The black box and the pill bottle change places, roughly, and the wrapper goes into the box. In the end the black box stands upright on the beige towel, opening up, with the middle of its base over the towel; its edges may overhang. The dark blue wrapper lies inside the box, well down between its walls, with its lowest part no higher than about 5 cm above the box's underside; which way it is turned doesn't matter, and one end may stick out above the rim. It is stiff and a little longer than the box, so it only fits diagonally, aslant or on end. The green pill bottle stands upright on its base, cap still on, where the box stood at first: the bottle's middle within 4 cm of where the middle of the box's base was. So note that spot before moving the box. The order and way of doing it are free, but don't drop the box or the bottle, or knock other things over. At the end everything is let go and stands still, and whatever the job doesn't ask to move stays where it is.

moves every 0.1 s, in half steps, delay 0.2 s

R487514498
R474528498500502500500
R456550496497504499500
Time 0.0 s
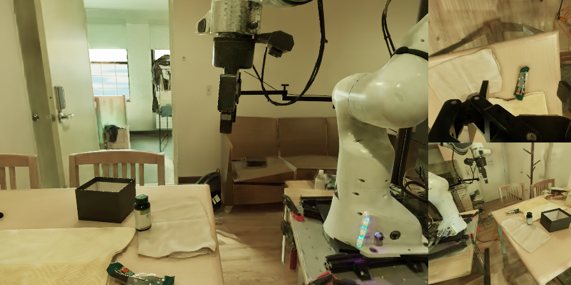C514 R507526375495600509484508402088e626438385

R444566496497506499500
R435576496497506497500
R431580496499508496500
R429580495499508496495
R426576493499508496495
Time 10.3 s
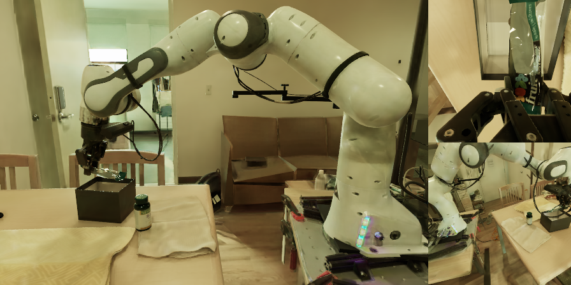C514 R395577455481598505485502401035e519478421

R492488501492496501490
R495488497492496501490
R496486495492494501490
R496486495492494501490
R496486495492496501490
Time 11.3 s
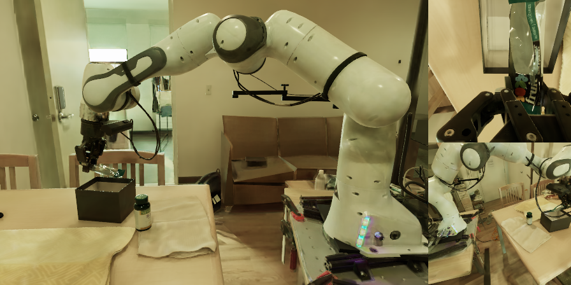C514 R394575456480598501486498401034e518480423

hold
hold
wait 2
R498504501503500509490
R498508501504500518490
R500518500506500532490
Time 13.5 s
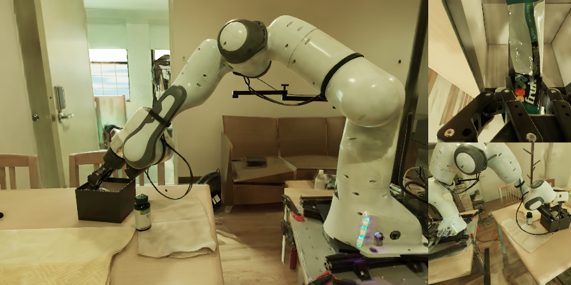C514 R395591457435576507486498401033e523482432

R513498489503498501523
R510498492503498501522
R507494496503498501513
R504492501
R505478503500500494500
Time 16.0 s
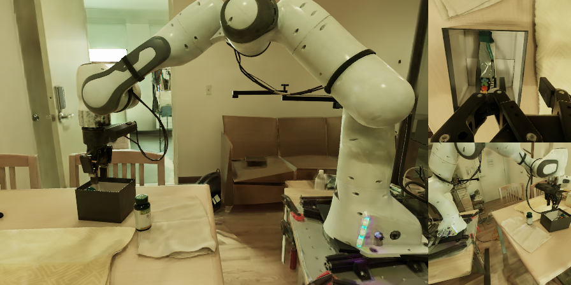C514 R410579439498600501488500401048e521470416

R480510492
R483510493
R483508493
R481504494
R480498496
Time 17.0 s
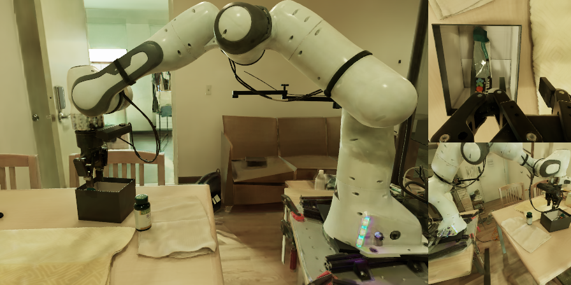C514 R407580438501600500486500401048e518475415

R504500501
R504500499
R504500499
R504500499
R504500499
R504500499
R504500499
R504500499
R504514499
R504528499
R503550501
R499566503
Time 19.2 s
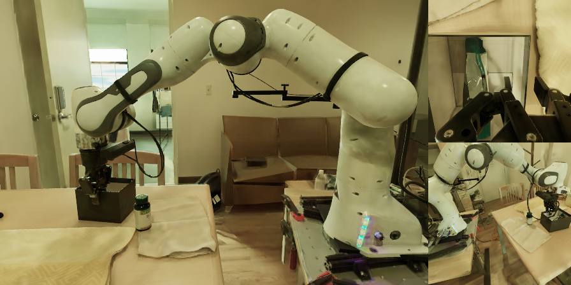C514 R409595437503600498486499401028e515482416

R487504506503498503474
R491504505503498501484
R493504504503500501494
R493502504
R495488504
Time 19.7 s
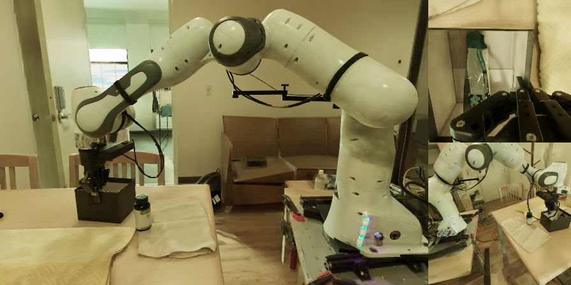C514 R408595438501600499486499401003e515482416

R497474503
R499452503
R503434501
R508430499
R516430497
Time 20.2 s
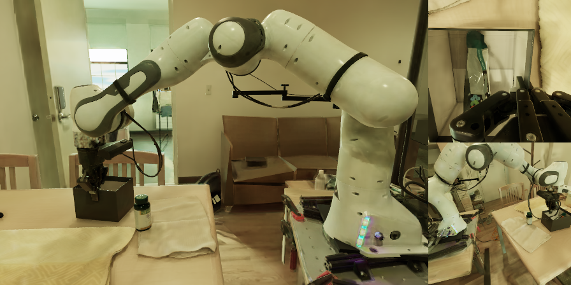C514 R405592439499600500486500401003e515482415

R521446495
R523460492498500494498
R525474492498500494498
R525480492498500494498
R525480492497500492498
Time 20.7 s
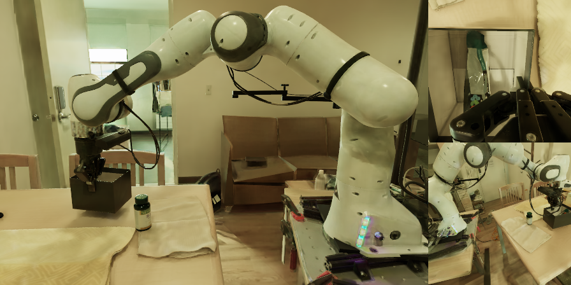C514 R404586439497600501486501401003e516479415

R525480492497500492498
R523480492
R516484492
R513490494
R508498493
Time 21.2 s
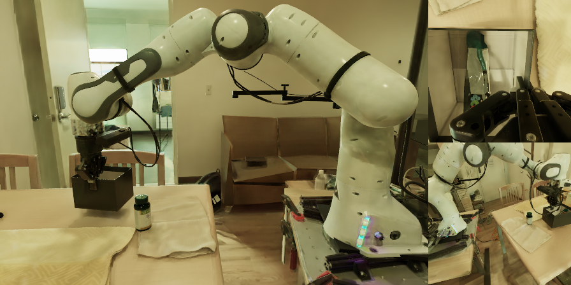C514 R406584439500600501486501401003e517478415

R504502494
R501504497
hold
R496502501
R494500502
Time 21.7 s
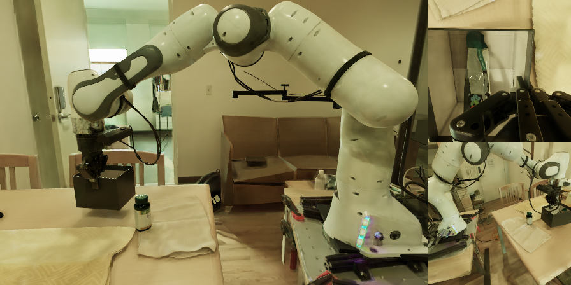C514 R408584438502600501487501401003e517476415

R494500500
R494500500
R496500499
R496500499
R496500499
R494500502
R494500502
R513500508501498502498
R532500514501494502498
R561502524501490502498
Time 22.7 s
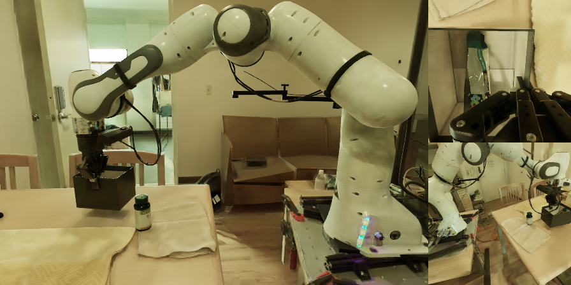C514 R407583438501600500486500401003e518475415

R585500528500488500498
R604496528500486500498
R614494525499486498498
R618492519499486498498
R621492514502484499498
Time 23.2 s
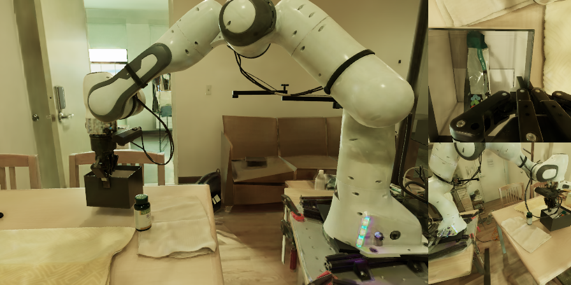C514 R418585445500600500492500400003e523468418

R620492510502484499498
R620494506500484500498
R621494503500484500498
R621494501500484500498
R620494498500486500498
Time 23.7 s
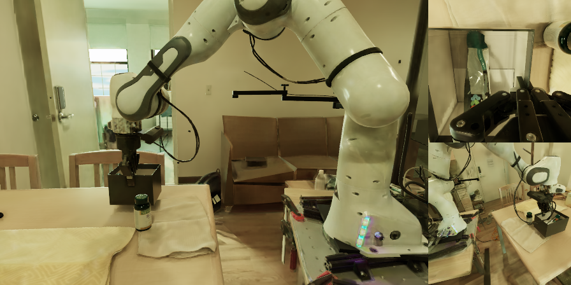C514 R436585449501600500500500400003e532457419

R618494492501486502498
R613498490501486502498
R608504489501486502498
R587516490501488502498
R569526492501490502498
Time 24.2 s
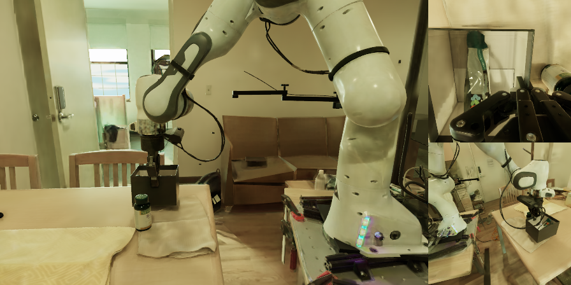C514 R455587449501600499508499400003e541449419

R544532492501494502498
R526536495
R512524498
R505516503
R500510506
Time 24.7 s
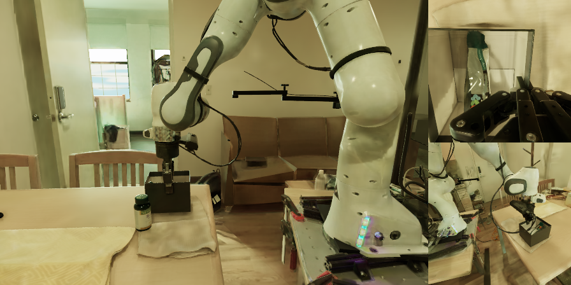C514 R464592448501600499511499401003e543447419

R499506509
R499506509503496501534
R499506509503496501534
R500506506503496501530
R502508506502498499521
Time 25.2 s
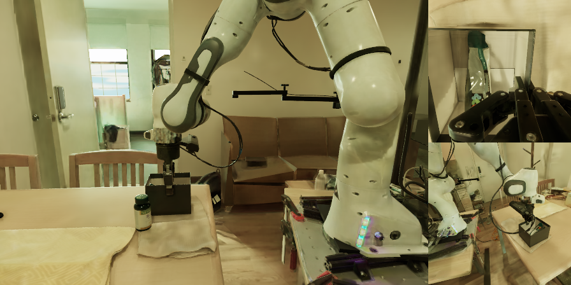C514 R463593448500600499511499401015e543447419

R503490503502498499512
R502470499
R499442496
R496416495
R488408477501490497514
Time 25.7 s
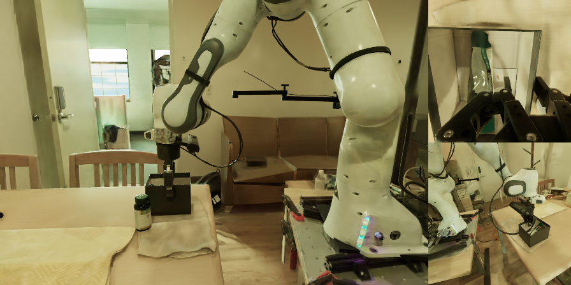C514 R463592449499600500513500401036e544446419

R479410456499480496514
R468434435499468496523
R458458426496458495514
R454478425496454495522
R454488433498456494514
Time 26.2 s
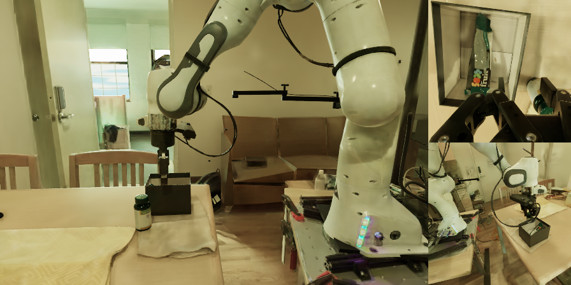C514 R458580443498600501526502404059e547443415

R460494450498464494508
R465498459498470494509
R468500468498474494509
R472500474498478494507
R475498475499482496500
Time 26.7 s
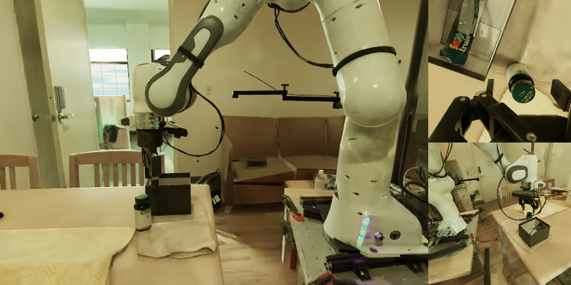C514 R452579433498600501548502412082e545443413

R478498478499486496500
R483496480499488496500
R483496482498490494500
R483496482498490494500
R481496481500488494500
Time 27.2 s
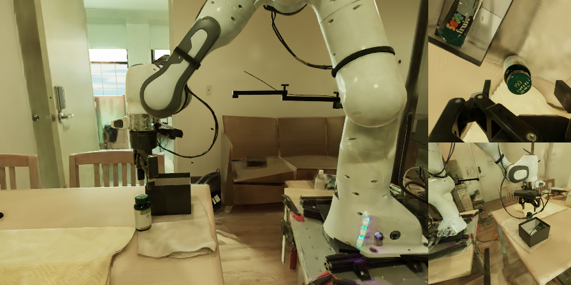C514 R449580430498600500556502417083e544445413

R483496482501490496500
R487496485499494496500
R492496490
R494496494
R494496496
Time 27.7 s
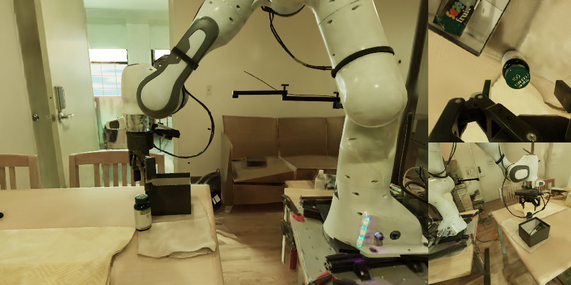C514 R447580428498600501560502420083e543445413

R494496496
R494496496
R494498496
hold
hold
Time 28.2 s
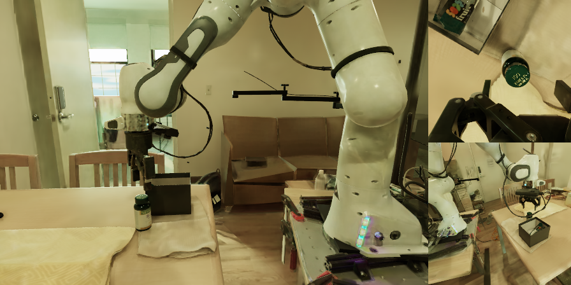C514 R446579428499600500561501420083e542446413

hold
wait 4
R502518499
R500538500
R500566500
R495588504
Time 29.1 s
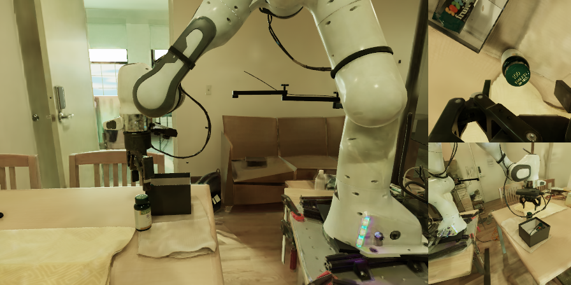C514 R446581427501600499561499420083e541447414

R492594507
R490592508
R487576506505502503500
R485562505506502504500
R483538506506502504496
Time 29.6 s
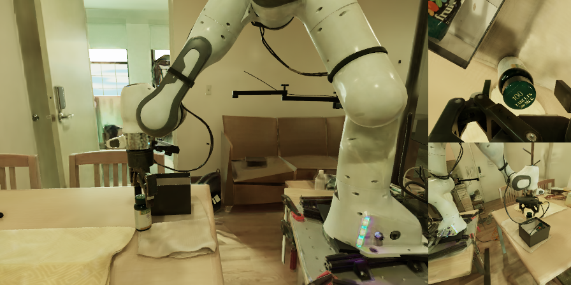C514 R448596427502600498561497421083e536453417

R485520507506502504500
R488508508506502504488
R488502508506502504492
R490502508506502504460
R492504507506502504460
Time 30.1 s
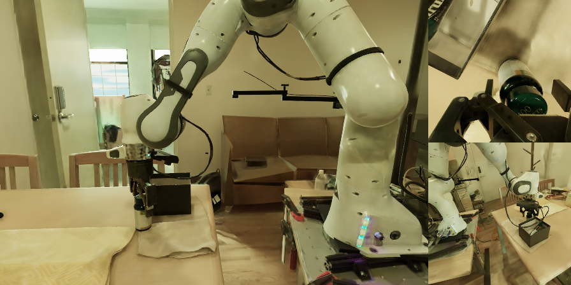C514 R447600427502600497561497421070e532456418

R495504504505502503460
R496504501503502501460
R500502500503502501460
R500502500501500502460
R500490500500500500460
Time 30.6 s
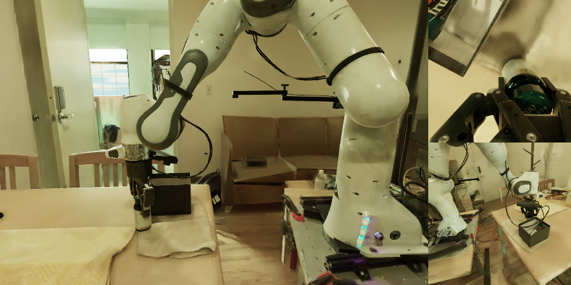C514 R446600428501600500561500420050e532456417

R503478501
R504458501
R504440501
R506434500
R511434496
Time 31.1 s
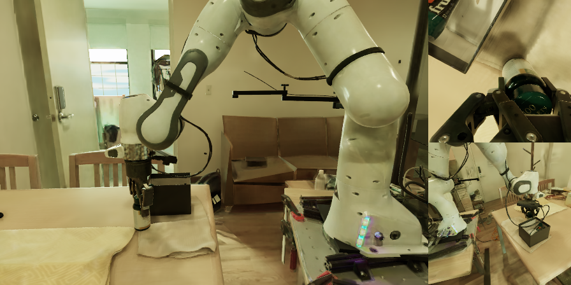C514 R445599428499600501560501420050e532456417

R516448492
R520462489496500495490
R521474489494500496490
R523480488494500496490
R523480488494500496490
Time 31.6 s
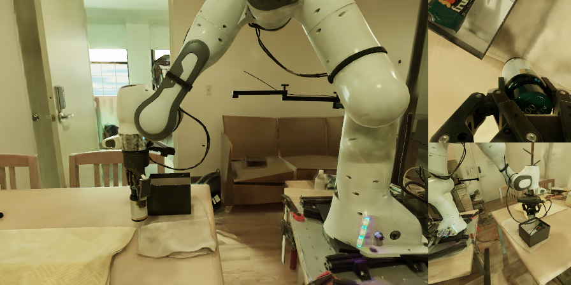C514 R443593429498600503561503421050e534453416

R523480488494500496490
R520480491494500496490
R515484495
R510490499
R504496499
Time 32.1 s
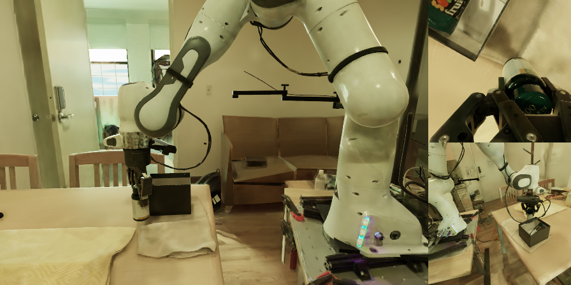C514 R446590428500600500560500420050e536452416

hold
R497504499
R496504499
R496504501
R496504501
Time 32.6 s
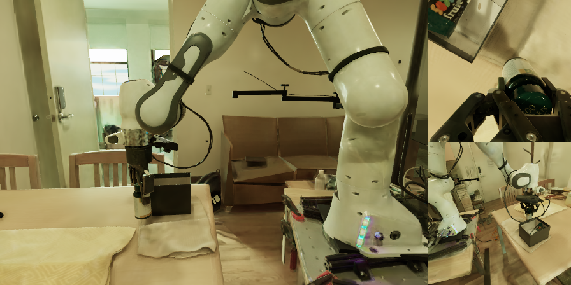C514 R446590428500600500561500420050e536451416

R496504501
R496504501
R496504501
R496504501
R480504511
R465504522
R443506536
R426508550
R416512558
R410516560
R408518560
R406518559
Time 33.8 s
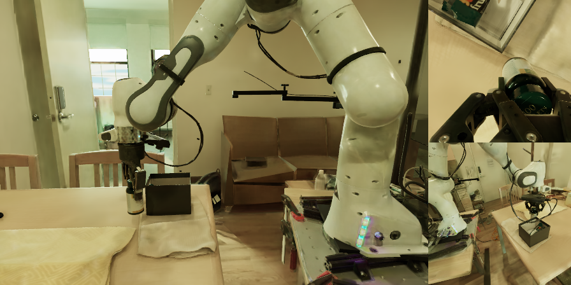C514 R437589435500600500560500420050e533456418

R404518560
R404518560
R404520560
R402522559
R412534551
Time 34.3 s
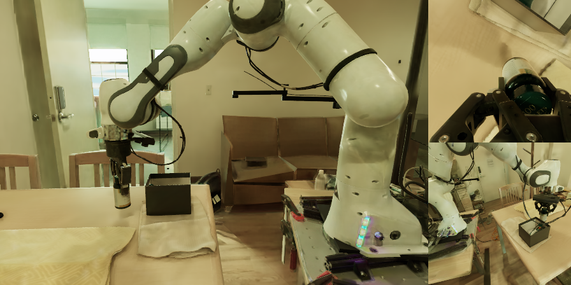C514 R423589445500600499560499420050e526468423

R420544544
R437558534
R449566525
R464564518
R473560513
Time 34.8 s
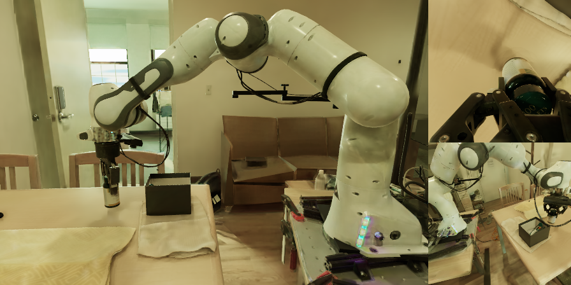C514 R412595451500600498560499420050e519481425

R480540511
R484524510
R486512509
R489506510506500500490
R491508510
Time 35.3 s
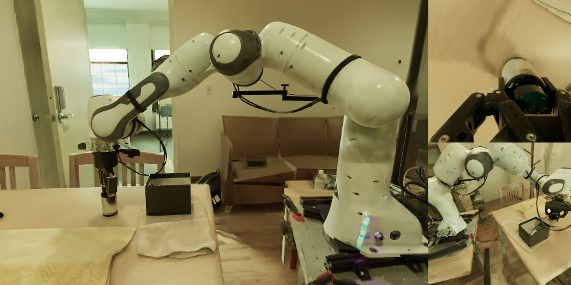C514 R410601452500600498560498420050e517488425

R492510509
R494510506504500499537
R495508504504500499537
R497506503502500499537
R499506503500500500529
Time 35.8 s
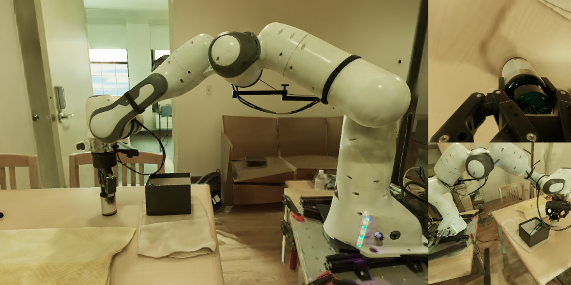C514 R409602453500600500561500421058e516489424

R501488502500502500520
R503470501500502500511
R503446501
R506426498
R509410495
